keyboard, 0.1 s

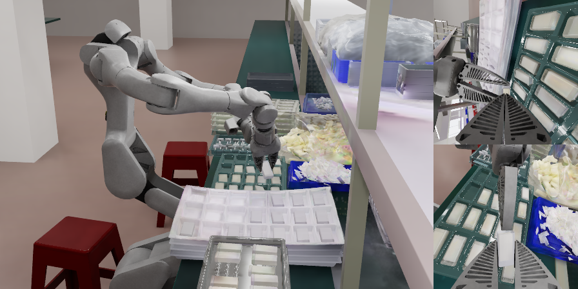R 178 704 1700, 10 83 55, 97 -22 14, 34. L 169 692 1744, 25 48 -84, -14 88 46, 0. Camera 808, 0 34 94, 100 0 0

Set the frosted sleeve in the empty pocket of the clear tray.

R> a8 r1 w10 e1 x10 L> a4 r9 w23 z13
